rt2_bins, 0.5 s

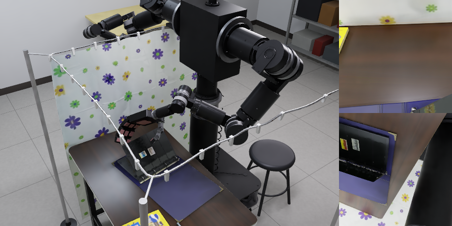R 171 -556 351, -1 -2 -100, -66 75 -1, 117, tips -37 85 167, 68 210 227, 66 238 202, 64 257 169. L 426 35 217, -31 -11 -94, -90 34 26, 117, tips -32 -93 162, 58 -218 211, 49 -244 186, 44 -261 153. Camera 1128 1295 1386, -46 -68 -56, -83 56 0

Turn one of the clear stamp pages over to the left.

0 128 128 128 128 128 128 0 128 128 128 128 128 128 128 128 128 128 128 128 128 142 147 136 131 127 11 128 128 128 128 128 128 128 128 128 128 128 128
